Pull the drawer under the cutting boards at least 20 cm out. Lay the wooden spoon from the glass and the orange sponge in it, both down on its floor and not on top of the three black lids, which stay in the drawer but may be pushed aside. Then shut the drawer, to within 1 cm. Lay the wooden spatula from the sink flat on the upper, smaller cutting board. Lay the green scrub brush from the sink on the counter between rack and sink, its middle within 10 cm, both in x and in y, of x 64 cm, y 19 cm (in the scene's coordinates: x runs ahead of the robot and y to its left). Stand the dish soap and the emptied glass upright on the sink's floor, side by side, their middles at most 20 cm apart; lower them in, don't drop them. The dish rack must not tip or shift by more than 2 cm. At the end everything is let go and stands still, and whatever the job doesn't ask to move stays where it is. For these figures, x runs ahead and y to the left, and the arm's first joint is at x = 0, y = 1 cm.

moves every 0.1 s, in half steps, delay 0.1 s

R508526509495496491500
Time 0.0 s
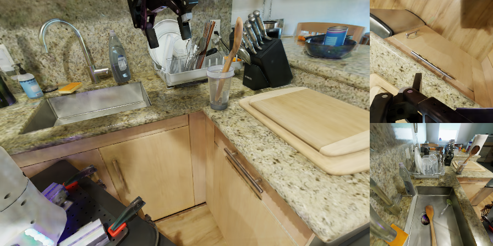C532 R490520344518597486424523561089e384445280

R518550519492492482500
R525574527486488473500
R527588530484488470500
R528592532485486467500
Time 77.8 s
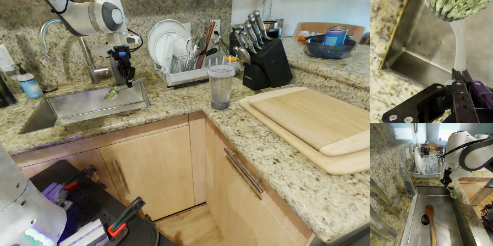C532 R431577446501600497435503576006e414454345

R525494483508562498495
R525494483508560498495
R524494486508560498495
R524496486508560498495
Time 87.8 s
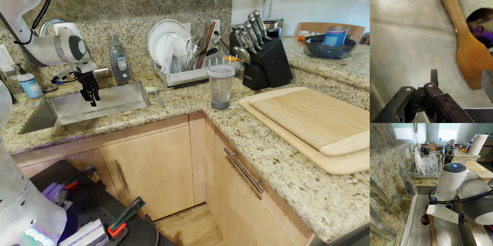C532 R380598451500600505492495600056e399461356

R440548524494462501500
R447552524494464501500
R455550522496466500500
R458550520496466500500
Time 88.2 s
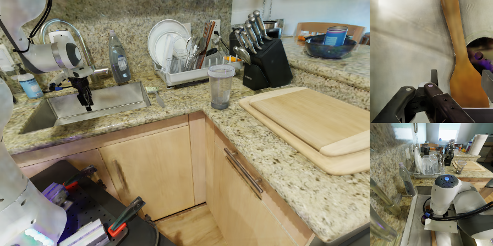C532 R370605453501600503472497596056e396467362

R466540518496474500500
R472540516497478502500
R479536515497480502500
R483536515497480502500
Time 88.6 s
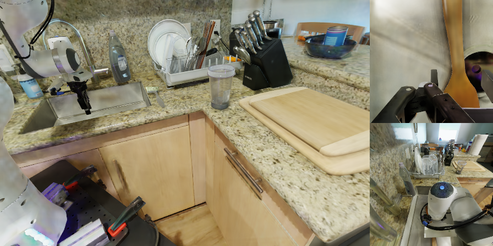C532 R367610453501600502463499593056e395471365

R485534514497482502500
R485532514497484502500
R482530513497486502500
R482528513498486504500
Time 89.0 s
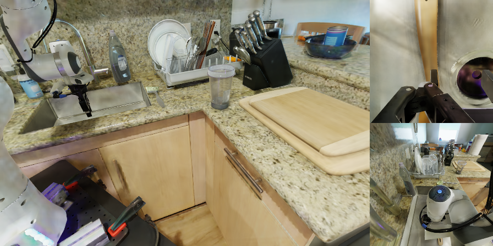C532 R366614453502600501459500591056e395474367

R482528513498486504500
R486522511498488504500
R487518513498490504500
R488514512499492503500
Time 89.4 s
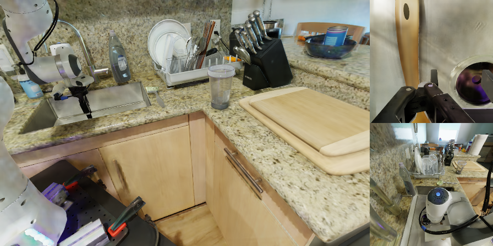C532 R365616453502600500456500590056e395475368

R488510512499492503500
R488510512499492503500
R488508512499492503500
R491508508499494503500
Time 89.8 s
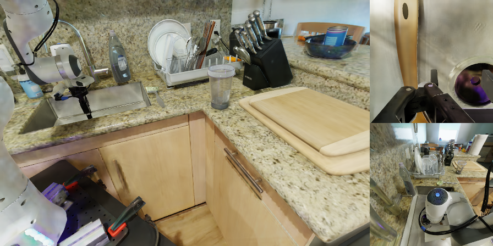C532 R365617454501600501454500589056e395476369

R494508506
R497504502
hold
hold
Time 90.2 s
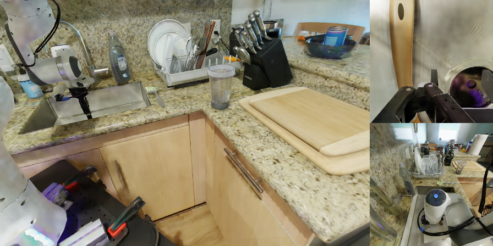C532 R364618455501600501452500588056e394478369

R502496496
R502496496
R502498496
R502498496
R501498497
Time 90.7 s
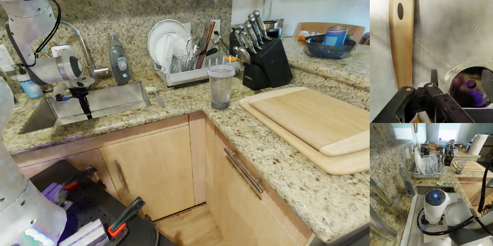C532 R364618455501600500452500588056e395478370

R501498497
R500498496
R524492486
R549488473498502501500
R576490460498504501500
R590492451
R588492448501506502500
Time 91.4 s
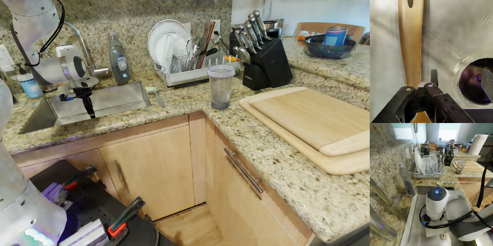C532 R373618453501600498453502588056e398476369

R577512450504504502500
R566532454505504501500
R551538460505504501500
R531548474
